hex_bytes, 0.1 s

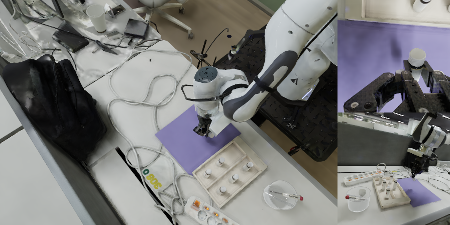R 172 920 356, 16 97 -19, -75 0 -66, 23. Camera 1041, 1 90 44, 100 -1 0

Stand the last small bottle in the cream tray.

8997B98537FC967805FFD
